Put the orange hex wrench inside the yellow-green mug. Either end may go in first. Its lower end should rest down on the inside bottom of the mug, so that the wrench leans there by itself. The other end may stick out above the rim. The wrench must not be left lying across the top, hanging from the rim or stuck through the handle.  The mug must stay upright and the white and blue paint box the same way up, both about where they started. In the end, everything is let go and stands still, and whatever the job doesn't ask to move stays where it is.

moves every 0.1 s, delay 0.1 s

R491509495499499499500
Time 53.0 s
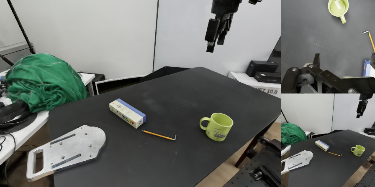C534 R568538377510599503432509427088e603448265

R482518491499498499500
R472527487498497498491
R466533485498497498491
R464535485498497498493
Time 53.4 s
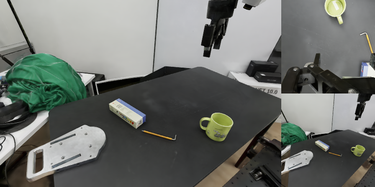C534 R563544374512599502435509425078e602447266

R474526490
R475526491499499500500
R474526490499499500500
R469530487498498500500
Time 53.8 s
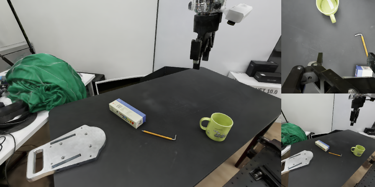C534 R554553370514599501438510422078e599447270

R475524490
R473526489498498499492
R472528489498498499492
R468532487497498499494
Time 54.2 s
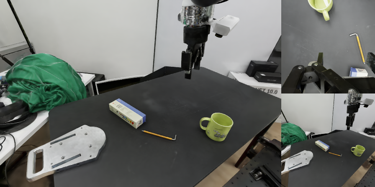C534 R548560367516599499440509420070e596447273

R475526490
R474528490498498500500
R474530491498498499500
R470534488497497499500
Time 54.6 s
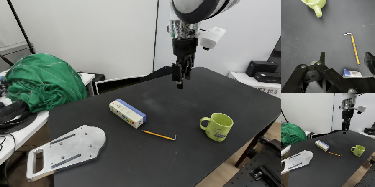C534 R541568364518598498444509418071e591447278

R476526490
R475528491497498499500
R473530491497498499500
R469534491497497499500
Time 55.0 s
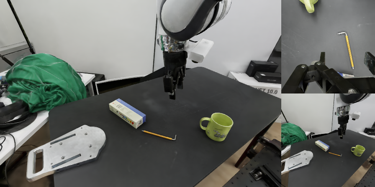C534 R535577360520598496447507415071e586449284

R474526494497498499500
R474529494497498498500
R473532495497497498500
R470537494497496498500
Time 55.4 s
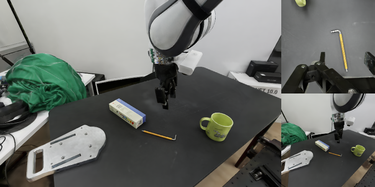C534 R529586356522597494451506413071e580451289

R476529496497498498500
R477532497497497497500
R478535498497496497500
R477537498497495497500
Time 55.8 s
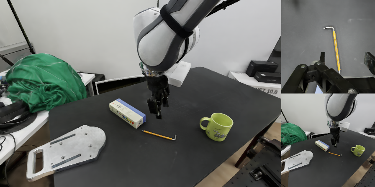C534 R523595353525597491455503411071e573454296

R481532499498495497500
R484530502498495497500
R488526504498495497500
R490523506498495497500
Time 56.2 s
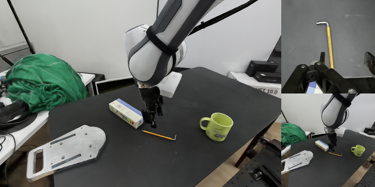C534 R519604351527595489459501409071e566459302

R491520506499495497500
R492517506499495498500
R493514505499495498500
R494512505499495498500
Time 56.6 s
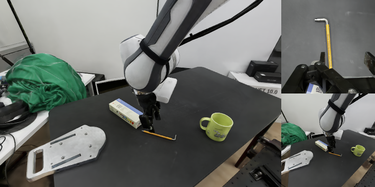C534 R518610351530595487461500408071e562462306

R494511505500495498500
R494510505500496499500
R494510505500496499500
R495507505500496499500
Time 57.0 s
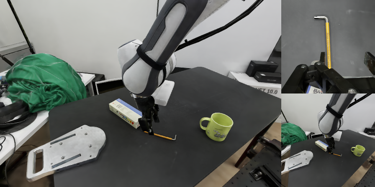C534 R517613351531594487463499407071e560464307

R495505505500497499500
R496503505
R496501505
R497500505
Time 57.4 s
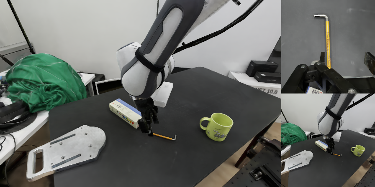C534 R517614351532594487464499407071e560465308

R497500505
R498500504
R499500502
hold
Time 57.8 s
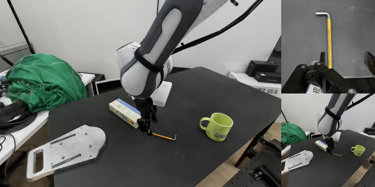C534 R516614352532594488465500406071e559465308

hold
hold
hold
hold
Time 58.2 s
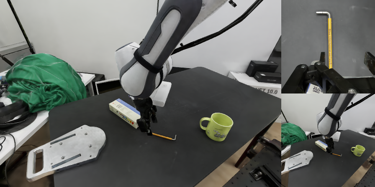C534 R516614352532594488466500406071e559466309

R500501502500500500493
R499503504500500500493
R498504505500500500495
R498506506500500500496
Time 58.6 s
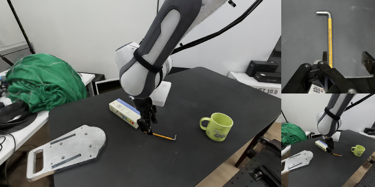C534 R516615353532594488466500406064e559466309

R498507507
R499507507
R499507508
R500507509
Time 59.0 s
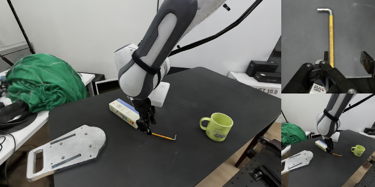C534 R515616354533594488466500406059e558467310

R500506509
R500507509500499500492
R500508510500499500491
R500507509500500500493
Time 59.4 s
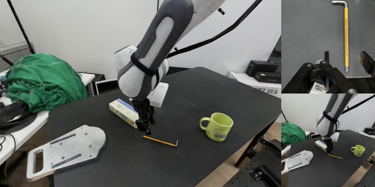C534 R514618355533594488467500406051e557469312

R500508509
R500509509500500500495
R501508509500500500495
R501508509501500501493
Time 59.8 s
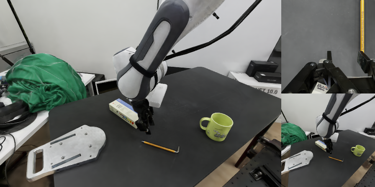C534 R514620356533594488467499406046e556470313

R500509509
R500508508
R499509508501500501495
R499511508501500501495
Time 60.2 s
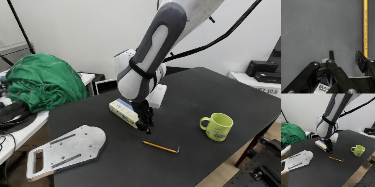C534 R514621357534593488467499406042e555472314

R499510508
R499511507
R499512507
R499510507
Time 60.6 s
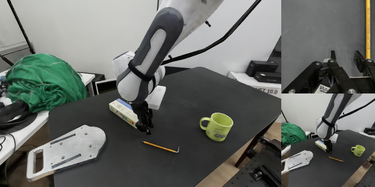C534 R514623358534593487467499406037e554474315

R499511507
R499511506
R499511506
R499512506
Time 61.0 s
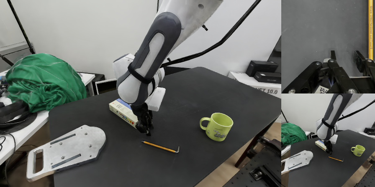C534 R514626358534593487467499405037e553475316

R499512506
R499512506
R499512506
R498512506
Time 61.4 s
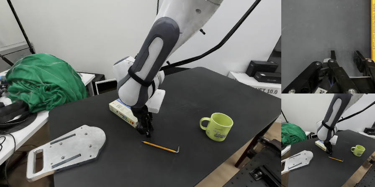C534 R514628358534593487468499405037e552476317

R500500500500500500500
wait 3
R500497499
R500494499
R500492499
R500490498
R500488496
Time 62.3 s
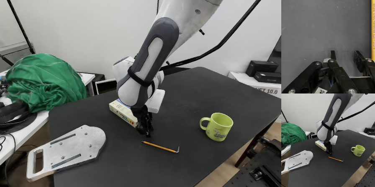C534 R514627358535593487468499405037e552476317

R501487495
R501485494
R502484492
R503485491501501501500
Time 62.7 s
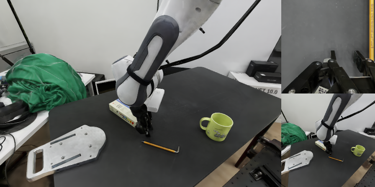C534 R513626358535593487468499405037e553475316

R504485489
R505486487
R505487487
R505487486
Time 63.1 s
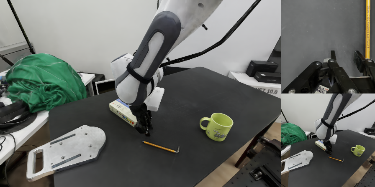C534 R513624357535593487469499405037e553474315

R504488485501502502500
R504489485501503502500
R504490484501503502500
R503491484502503502500
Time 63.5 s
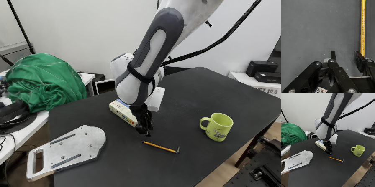C534 R513623354535593487470498405037e554472314

R503491484502503502500
R502493484502503502500
R501494484502503503500
R501495486502504503500
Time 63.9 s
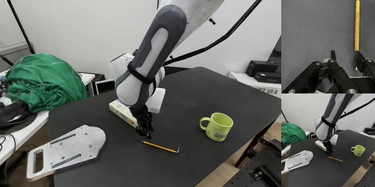C534 R513622351535593488470499405037e554471312

R502496486502504503500
R502497486502504503500
R501497486502503503500
R501498486502503503500
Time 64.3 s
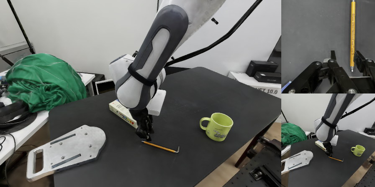C534 R513623349535593488469499405037e554471312

R501499487502503503500
R501499488502503503500
R501500489502503503500
R501502490502503503500
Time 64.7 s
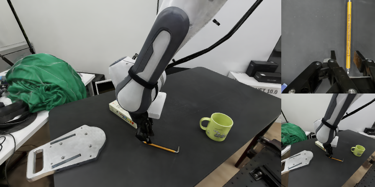C534 R513624347535593488469499405037e554471311

R501502491502503503500
R501504492502503503500
R500506493502503502500
R500507494501503502500
